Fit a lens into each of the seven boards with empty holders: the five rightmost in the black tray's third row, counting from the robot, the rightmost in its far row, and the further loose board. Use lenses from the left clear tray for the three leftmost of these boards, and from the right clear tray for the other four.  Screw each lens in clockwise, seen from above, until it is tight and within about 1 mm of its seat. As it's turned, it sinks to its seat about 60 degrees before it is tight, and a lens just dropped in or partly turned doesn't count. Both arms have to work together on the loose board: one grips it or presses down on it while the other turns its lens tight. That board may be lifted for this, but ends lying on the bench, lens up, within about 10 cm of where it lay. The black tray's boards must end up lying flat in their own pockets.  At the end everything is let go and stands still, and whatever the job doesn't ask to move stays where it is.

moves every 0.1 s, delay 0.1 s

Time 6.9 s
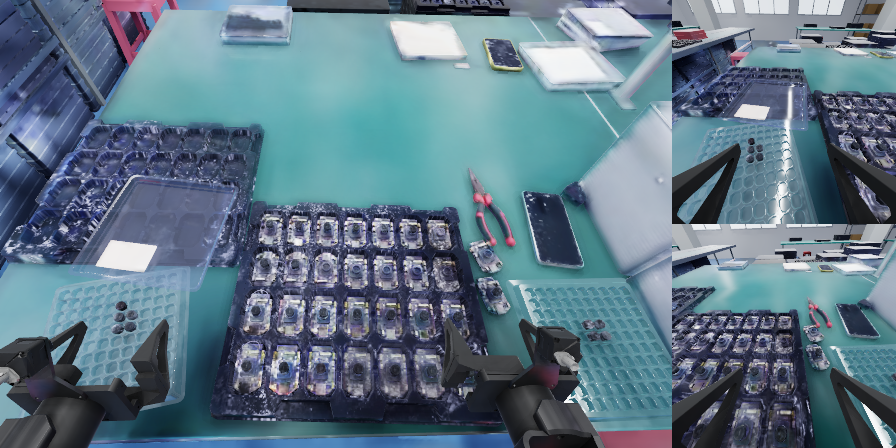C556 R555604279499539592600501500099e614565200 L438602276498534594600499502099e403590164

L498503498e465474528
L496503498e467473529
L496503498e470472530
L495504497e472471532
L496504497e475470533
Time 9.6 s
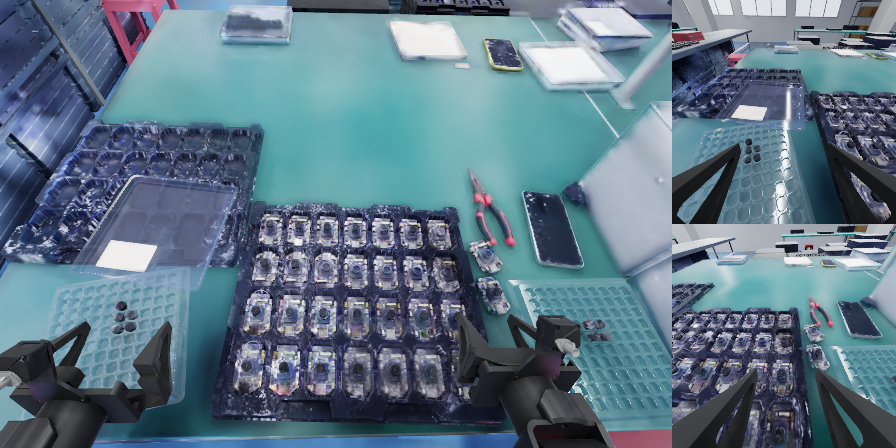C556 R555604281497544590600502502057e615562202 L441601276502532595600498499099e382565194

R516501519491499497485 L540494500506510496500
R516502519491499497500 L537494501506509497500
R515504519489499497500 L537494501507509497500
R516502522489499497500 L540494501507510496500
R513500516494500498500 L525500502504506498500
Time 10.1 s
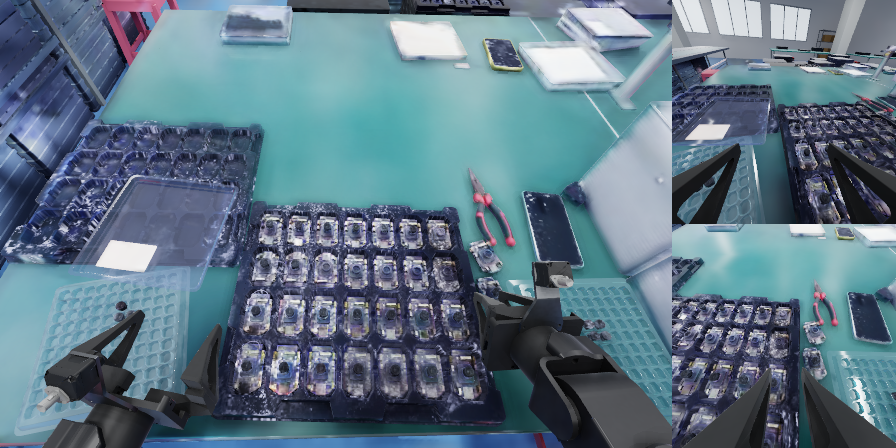C556 R559604289494561579600500508033e617553209 L460596276521519596598493480099e386568198

R515501515494500498500 L524503503504506499500
R514507514489498498500 L530503503506508499500
R518502523489499497500 L539505502507510498500
R517498519495501498500 L526505502504506499500
R515501516494501498500 L523506503504505499500
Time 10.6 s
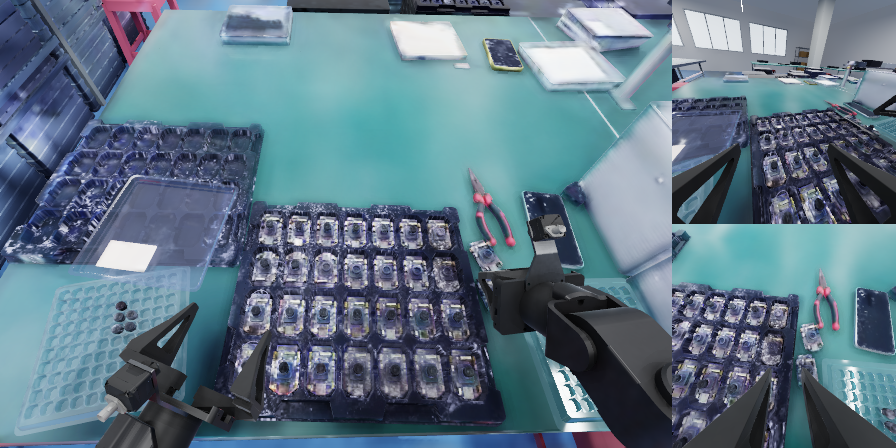C556 R563604297492572569599499512033e617546214 L475595276536508593593492465099e392572202

R512507513489498498500 L530503503506508498500
R516501523489499498500 L538505503506509498500
R511498519495501499500 L526504502504505499500
R508509517494500499500 L524505503504506499500
R502520515489497499500 L530504502506509499500
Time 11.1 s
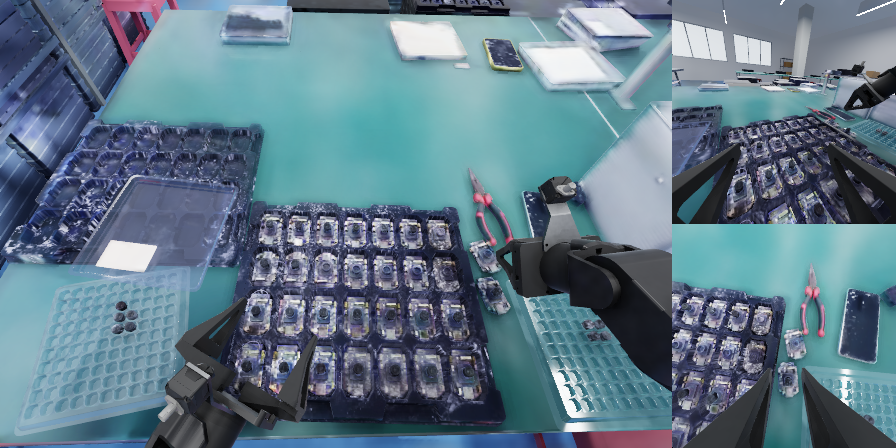C556 R570604303493581558599498514033e617540219 L488595276548498588587491452099e400575206

R507520523488499498500 L536506504507509499500
R506510518494500499500 L527505503504505499500
R506510515494500499500 L526506503504505499500
R504515512491499499500 L530505502506508499500
R505515518491500499500 L535506504507509499500
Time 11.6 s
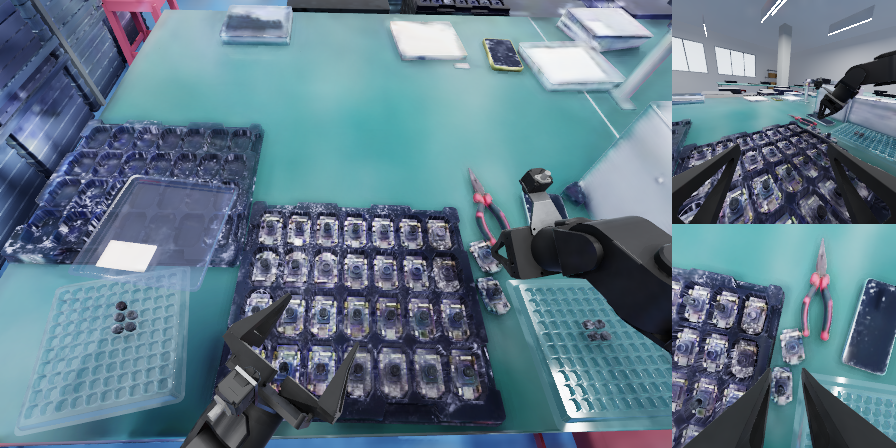C556 R573610309493589544598499519033e612539225 L502595276559487580580494440099e407576211

R501509514495500500500 L527504502504506499500
R502509510496500499500 L522506503503504500500
R501511506495499499500 L521505502504505500500
R498510508496500500500 L521506505504505500500
R495507507 L522503502504505499500
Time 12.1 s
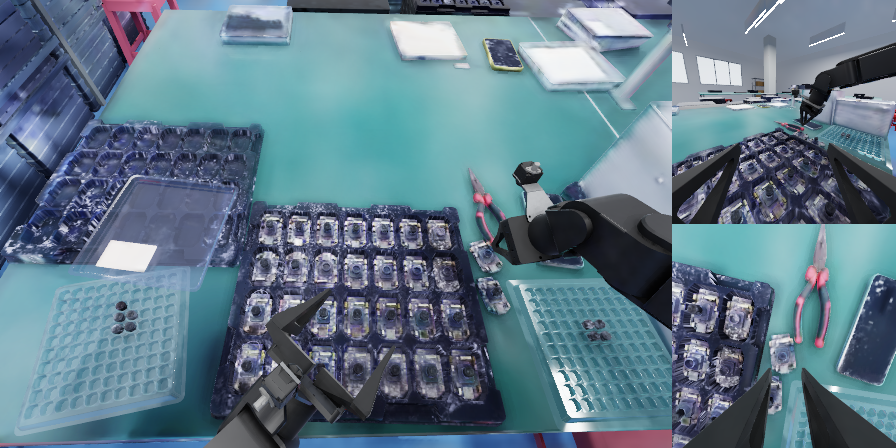C556 R576614314494593536598499520033e607539230 L514595277567479571572497431099e414577216

R496506505498500500500 L514504502503503500500
R495506503 L510506502
R493505503 L510505502502502501500
R491505502 L513502501502503500500
R492506501 L512502502
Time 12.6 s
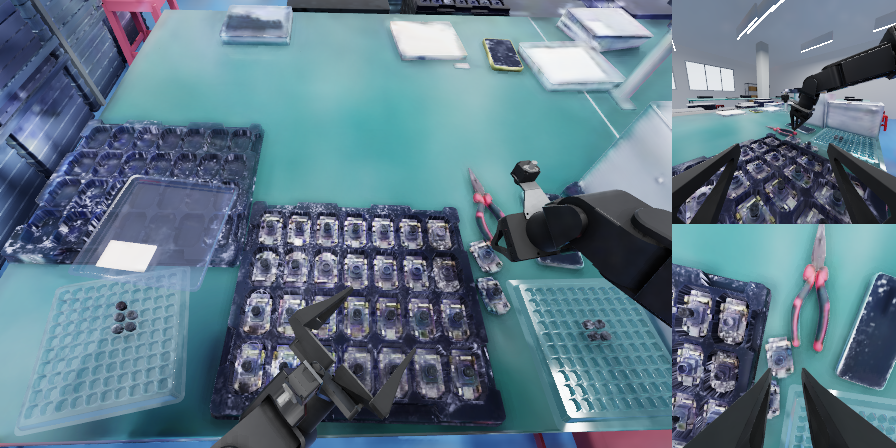C556 R577615315494594534598499519033e605539232 L519595277571475566568499427099e419577219

R491507501 L510503502502501500500
R491507500 L509503500
R491508500 L507504501
R492508500 L504503501
R492508500 L503503501
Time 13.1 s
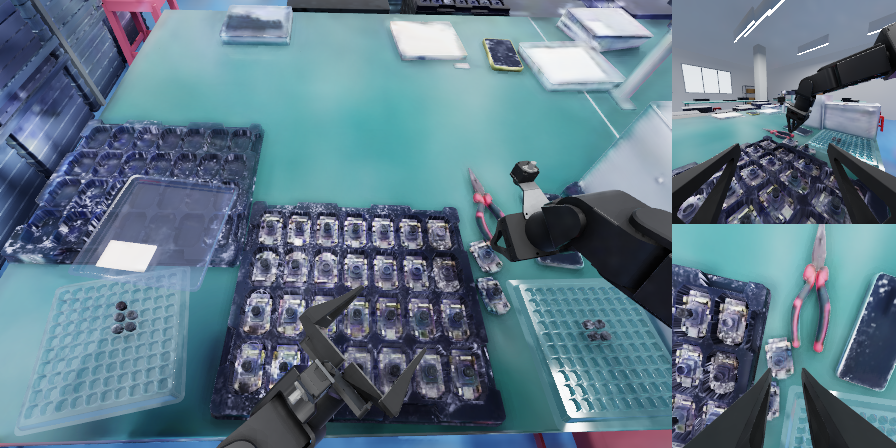C556 R577616316494594534598499519033e604539232 L522595277572474564567500426099e422577220

R492507500 L503502501
R491506499 L503502501
R491506499 L503502501
R491506499 L502501501
R493506499
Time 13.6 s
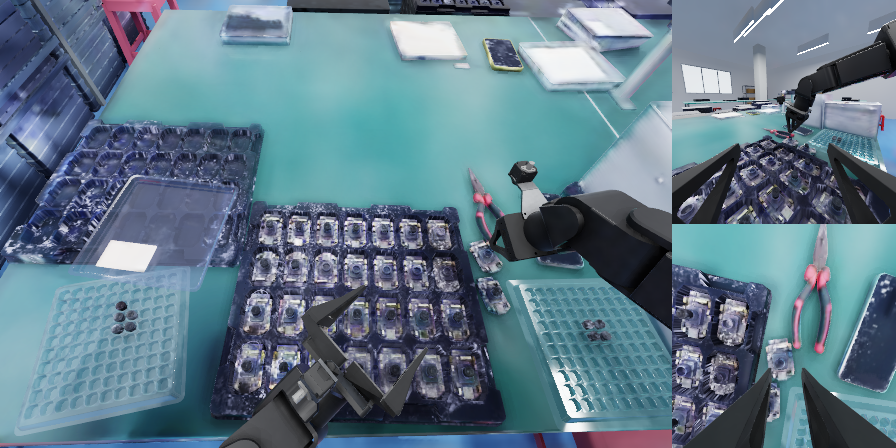C556 R576616316494594534598499520033e604539232 L523596277572474564567500426099e422578220

R498505499
R501504498
R500502499
hold
hold
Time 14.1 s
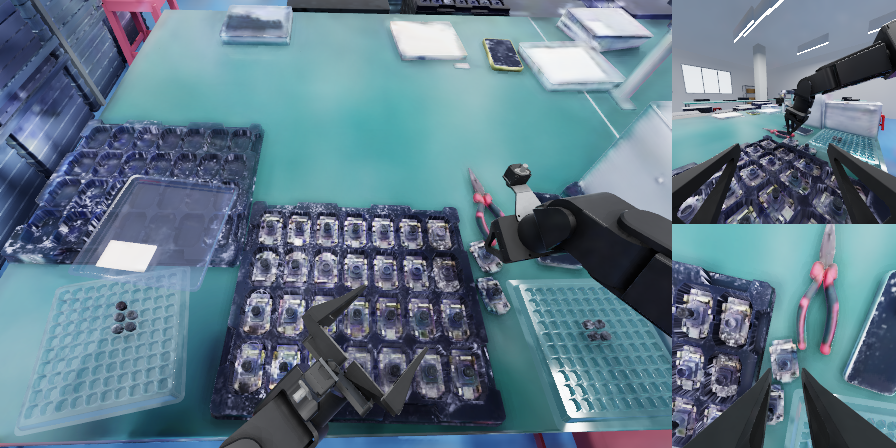C556 R575617316493594533598500520033e603540233 L523596277572474564567500426099e422578220

hold
R499502501
R498505501
R499507501
R500507501
R501507501
R501506502
R501507501
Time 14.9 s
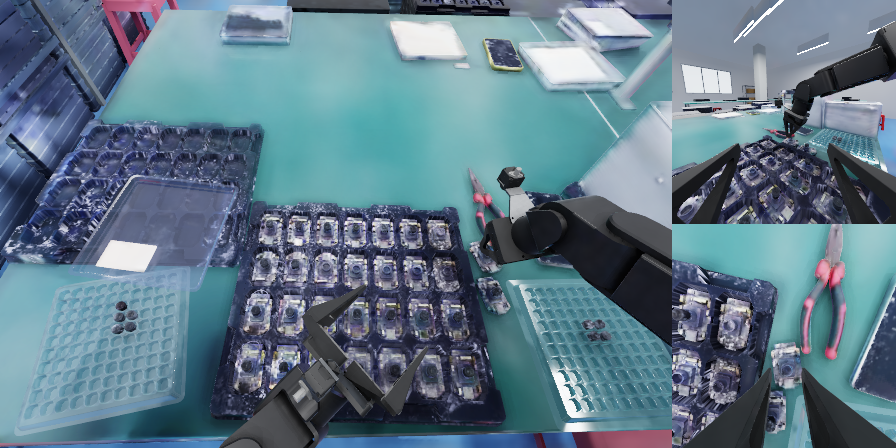C556 R574620316493594533598500520033e601541234 L523596277572474564567500426099e422578220

R501508500
R502507499
R502507499
R502506500
R501507500
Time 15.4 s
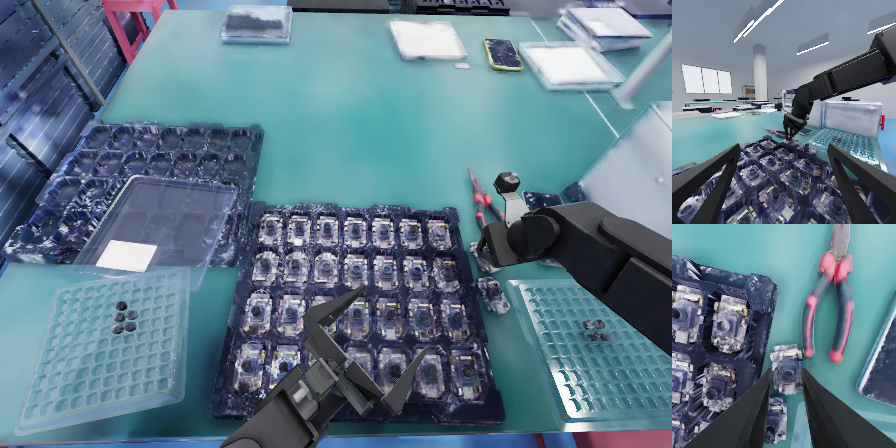C556 R574623316493594533598500520033e600543234 L523596277572474564567500426099e422578220

R501504500
R501502500
R502501500
R502500500
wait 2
R501500500500500500493
R501500500500500500493
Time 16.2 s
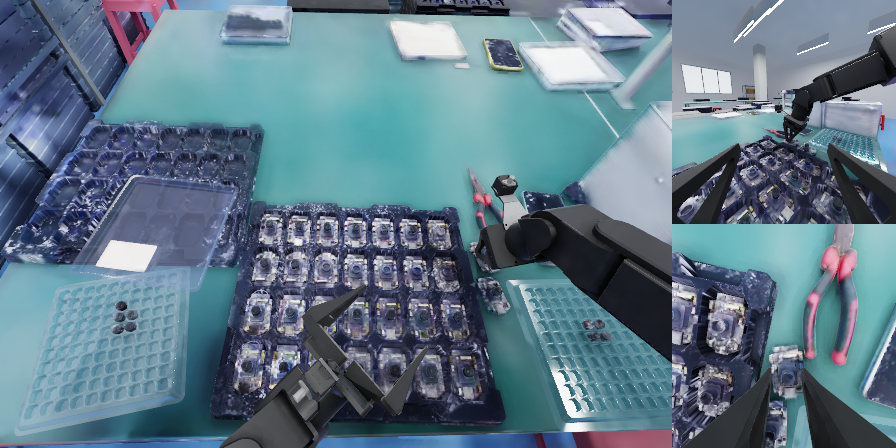C556 R574624316493594533598500520032e599543234 L523596277572474564567500426099e422578220

R501500500500500500486
R501500500500500500486
R500500500500500500487
R500500500500500500488
R500500500500500500493
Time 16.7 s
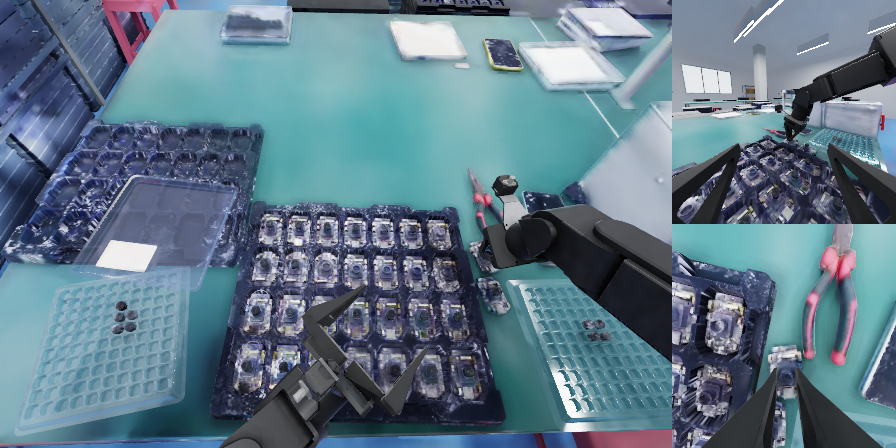C556 R574624316493594533598500520020e599543234 L523596277572474564567500426099e422578220

R500500500500500500493
R500500500500500500493
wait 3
R500498501
R501496502
R501494503
R502492504
R502490505
R503487507
R504481508
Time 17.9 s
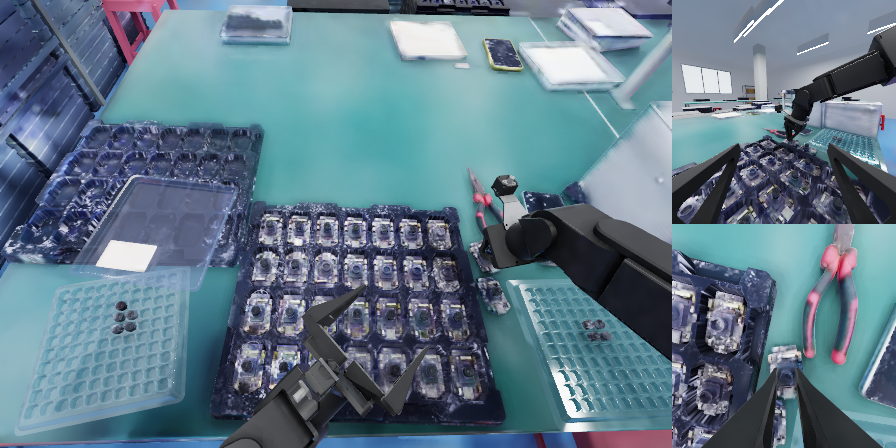C556 R574624316493594532598500521020e599543235 L523596277572474564567500426099e422578220

R505477509
R497472503502498500490
R491468496502496501490
R480464486502493501490
R472461481502491501490
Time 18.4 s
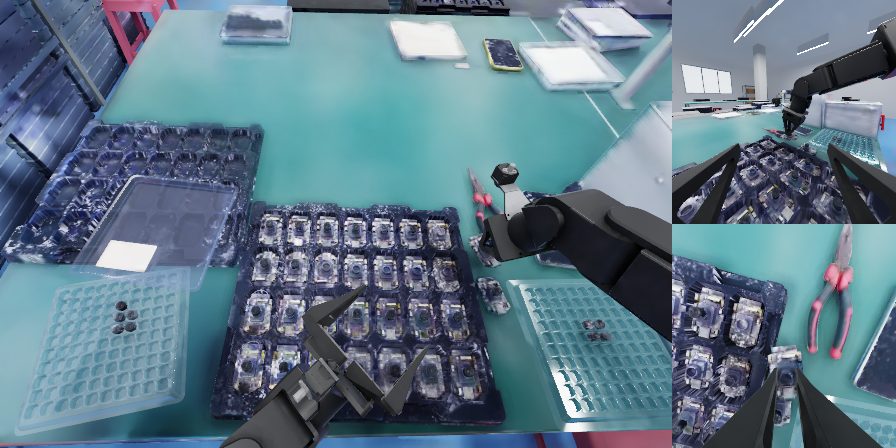C556 R571616315492595531597500524020e602540234 L523596277572474564567500426099e422578220

R461456477503488501490
R458454476503487501490
R459454473503486501490
R461456473503487500490
R465470475503488500490
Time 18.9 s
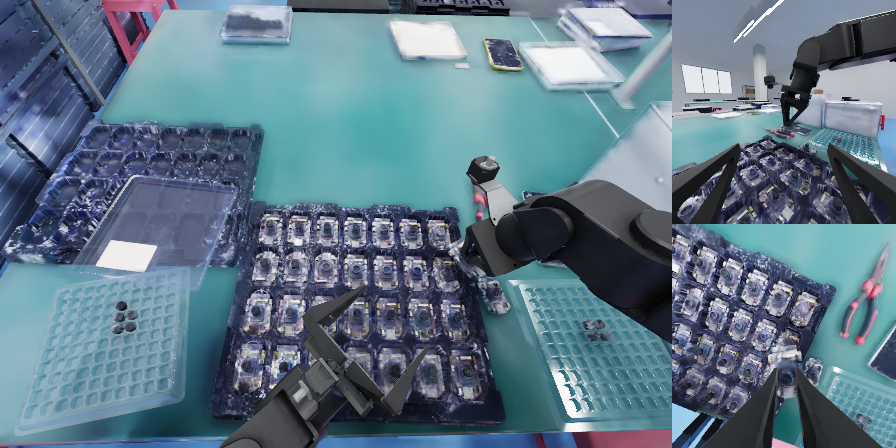C556 R553600302486595529592501540020e608535230 L523596277572474564567500426099e422578220

R468484478502489500490
R477494481501492500490
R480496484501494500490
R483495487501495500490
R483498487501495500490
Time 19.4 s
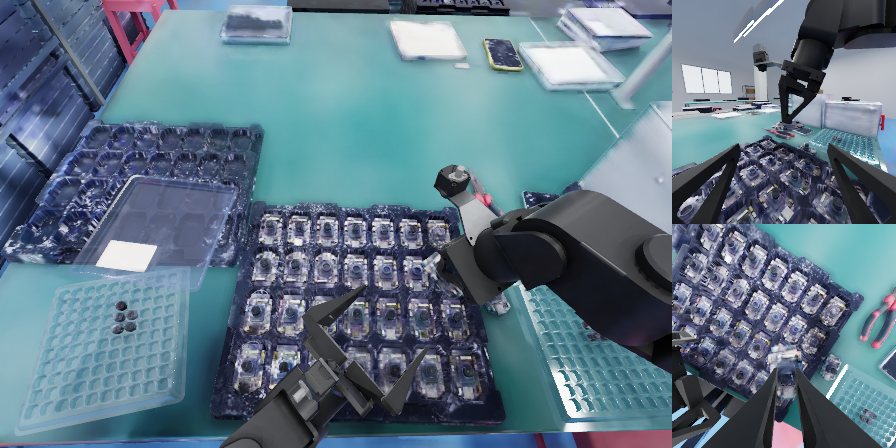C556 R541594293482594529586500552020e609534230 L523596277572474564567500426099e422578220

R484499490501495500490
R485499490500495501490
R488498493500496500490
R490498494
R489498494501497500490
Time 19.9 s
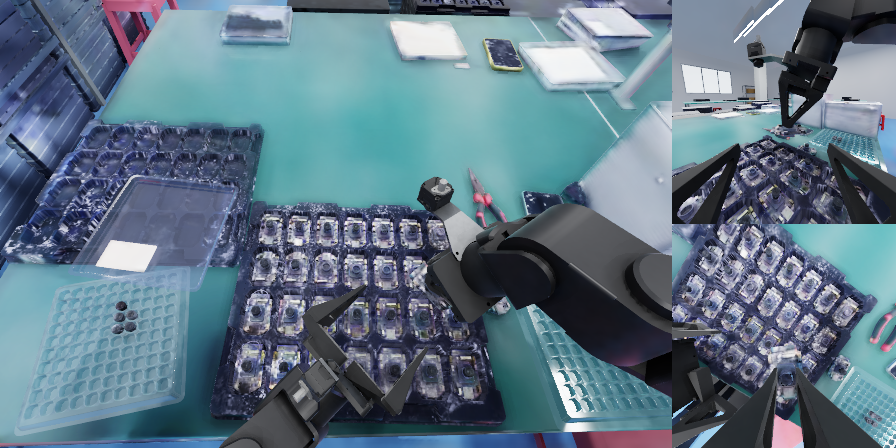C556 R537595289481594528583500556020e608534231 L523596277572474564567500426099e422578220

R489498494501497501490
R490498494500497501490
R492499495
R494498497
R495499498
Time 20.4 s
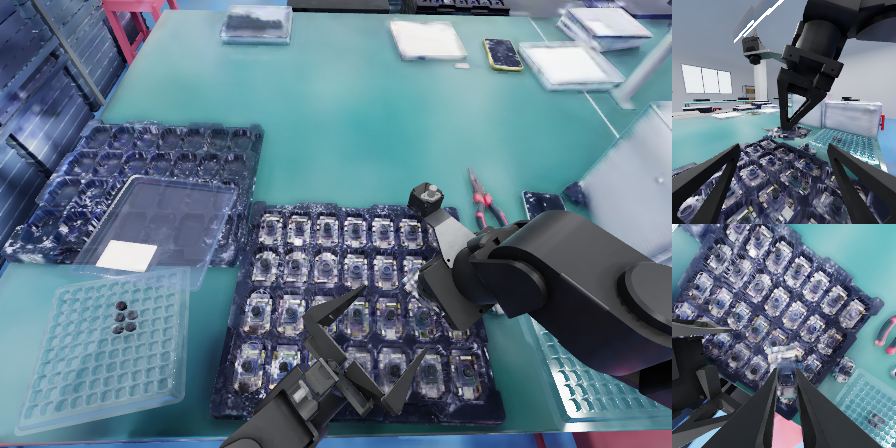C556 R534594287480594527581500558020e607535231 L523596277572474564567500426099e422578220

R496499498
R496499498
R496499498
R497499499
hold
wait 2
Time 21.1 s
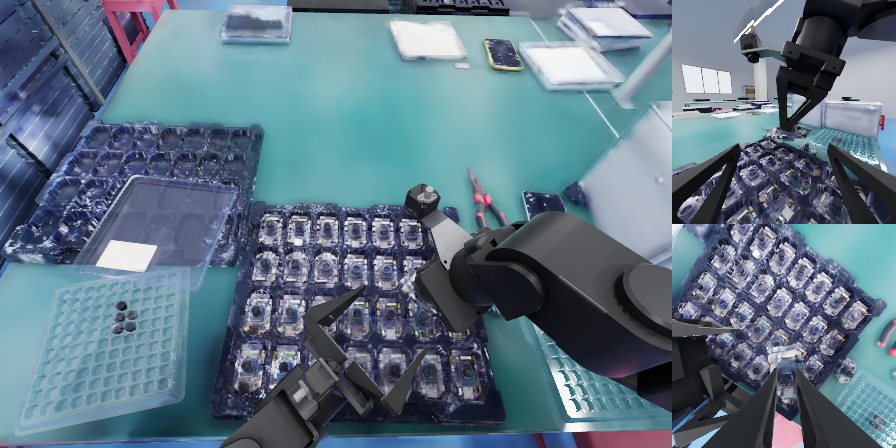C556 R533594286480594527581501559020e607535232 L523596277572474564567500426099e423577220

L509499506
L517499513
L515498511
L512499511500498500500
L509503511
L508504513
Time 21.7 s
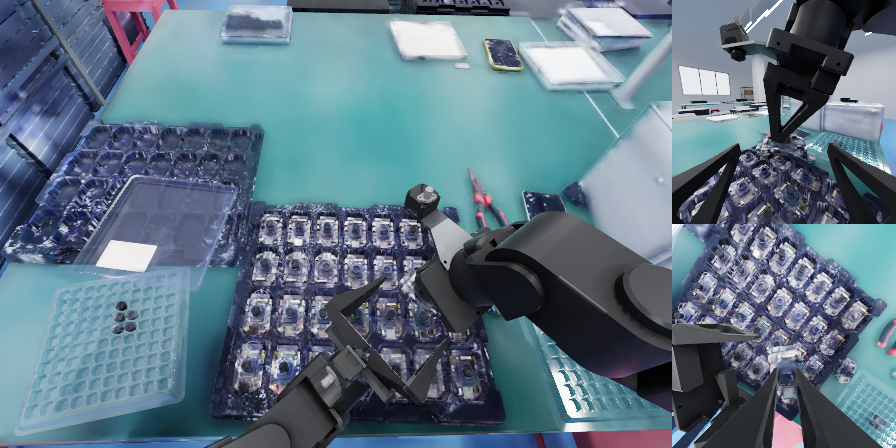C556 R533594286480594527581500559020e607535232 L530595281572473564566501425099e429577223

L507498509
L505499508500499500488
L503501508499499500488
L504501509499499500493
L505499507
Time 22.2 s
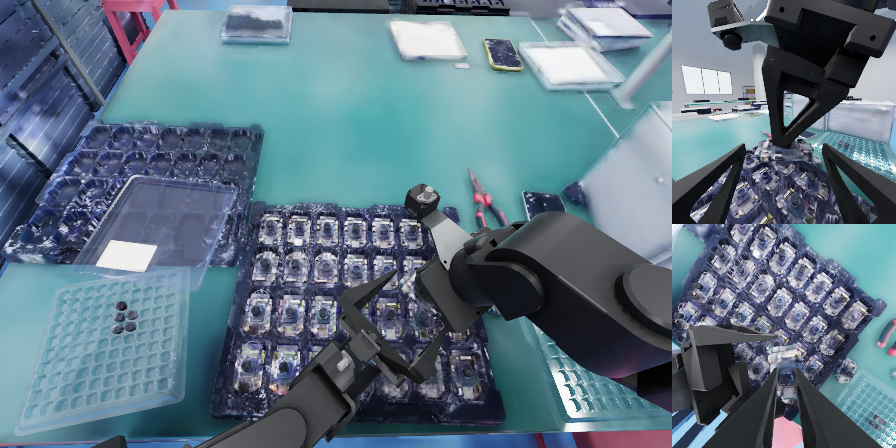C556 R533594286480594527581500559020e607535232 L533595284572474565567501426087e434577225

L505500508
L505500507
L503500506
L500500504
L499500503
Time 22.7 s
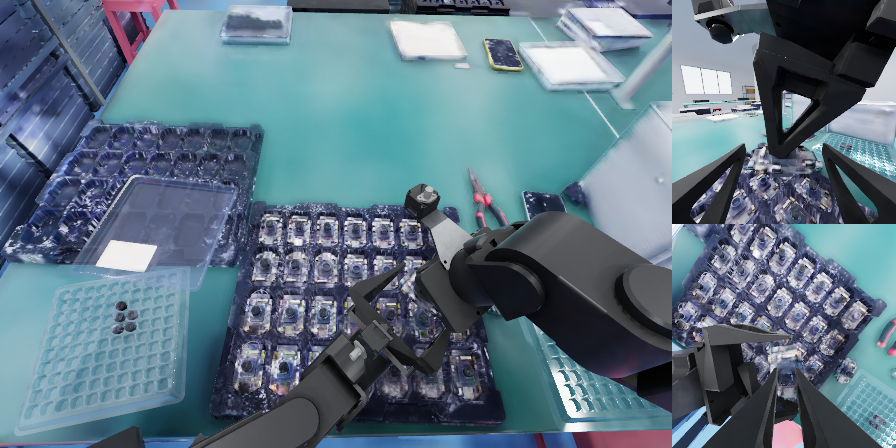C556 R533594286480594527581500559020e607535232 L536595286572474565567502426087e437576226

L498500503
L498499502
L499499502
hold
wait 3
L500501500500499500460
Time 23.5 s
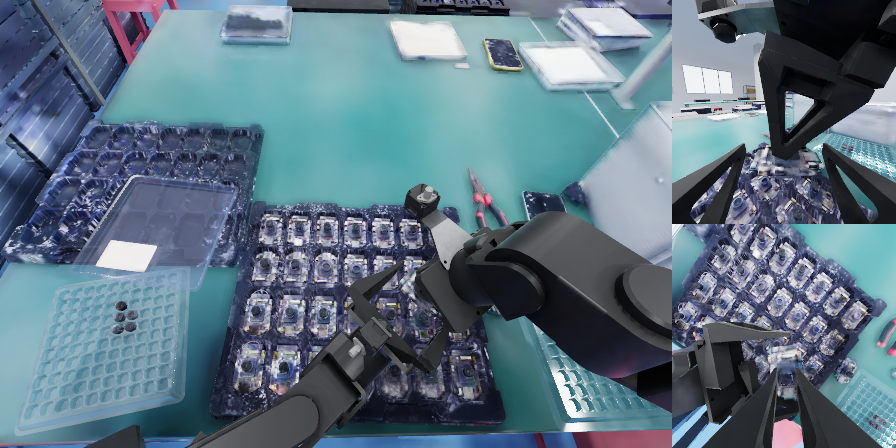C556 R533594286480594527581500559020e607535232 L535595287571474565568501426087e437576226

L500500500500500500460
L501501499500500500460
L499501500500500500460
L500501499500500500460
L500501500500500500460
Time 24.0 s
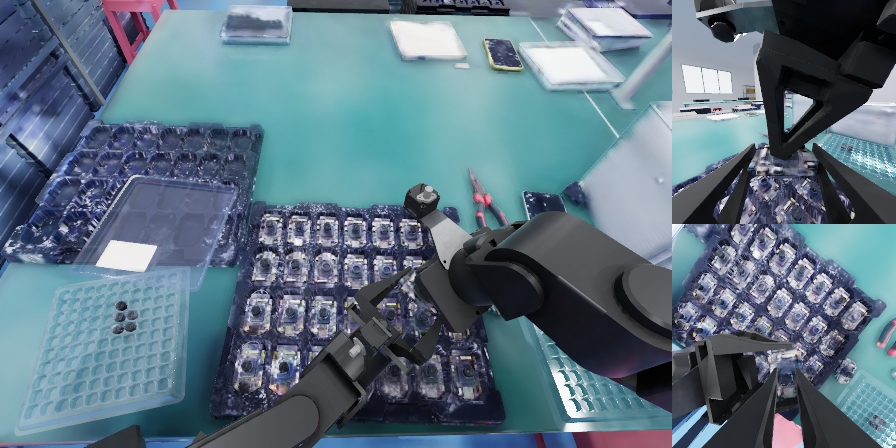C556 R533594287480594528581500559020e607535232 L535595287571474565567501426064e437576226

hold
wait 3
R500500500500500500517
R500500500500500500517
R500500500500500500514
hold
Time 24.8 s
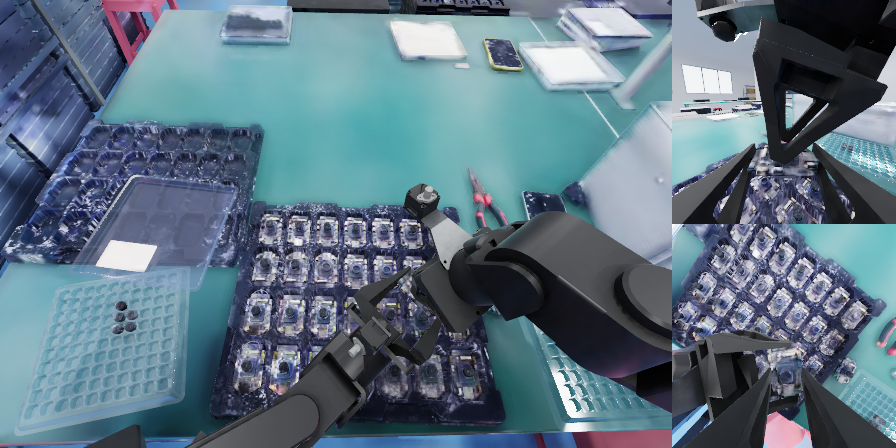C556 R533594287480594527581500559034e607535232 L535595287571474565567501426064e437576226

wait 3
R500497500
R500494500
R501489500
R503484502
R511482503
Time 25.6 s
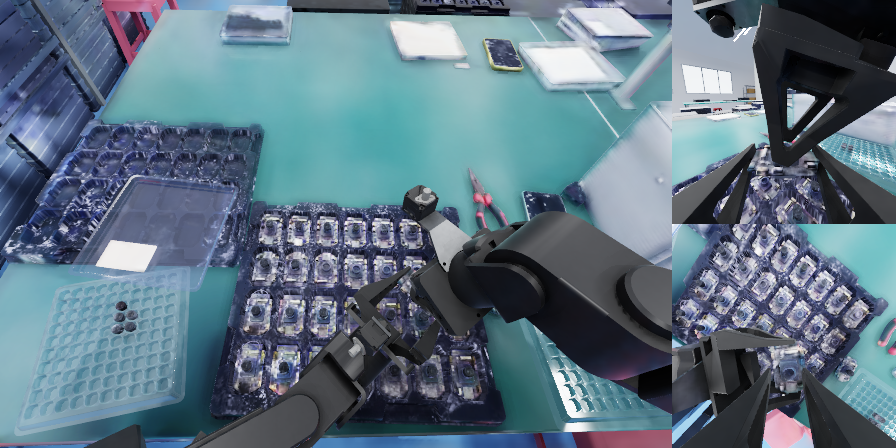C556 R532593285480594526580500560035e607535231 L535596287571474565567501426064e437576226

R519483503
R529488503501502500517
R532493504501502499517
R536495503501500500510
R542495503
